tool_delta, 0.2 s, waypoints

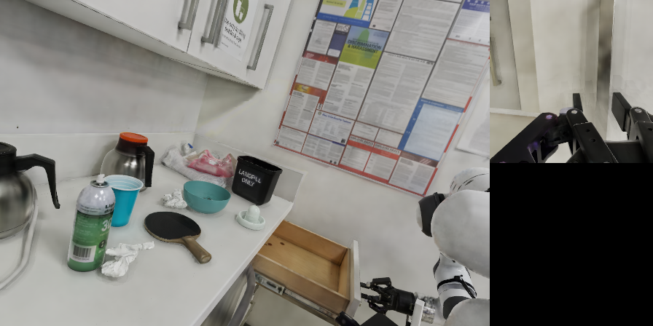R 599 530 845, -90 22 38, -19 -98 10, 36. Camera 407, 7 22 97, 96 -28 0

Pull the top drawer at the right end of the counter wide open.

R498505501499498499499
